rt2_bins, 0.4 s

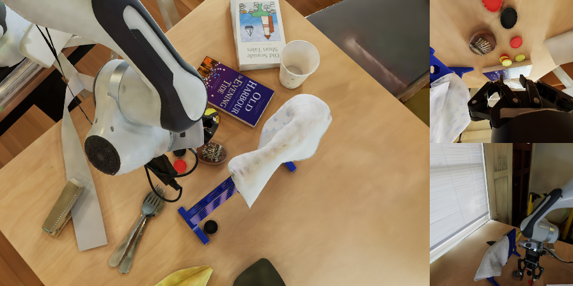R 473 176 84, 2 66 -75, -100 8 4, 50. Camera 687 -45 941, -16 20 -97, 77 64 0

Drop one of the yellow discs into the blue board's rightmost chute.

0 128 128 117 133 126 139 110
